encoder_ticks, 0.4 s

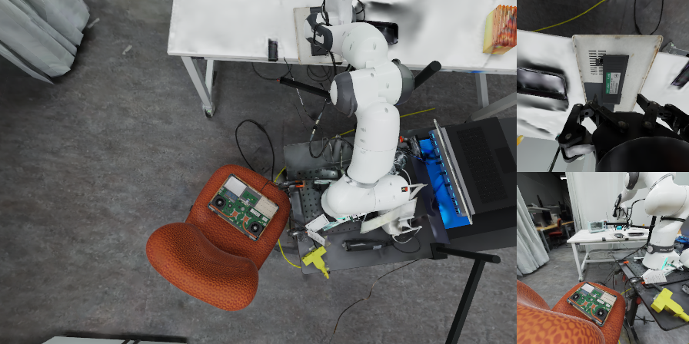R joints -89 45 -6 -85 2 148 -1, -62 -796 125, -7 -30 -95, 100 -7 -5, 88. Camera 356 32 1213, -3 -18 -98, -99 14 0
1032,2565,1983,1085,2069,3734,2042,88

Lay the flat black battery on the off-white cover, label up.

1032,2568,1983,1089,2073,3734,2038,89
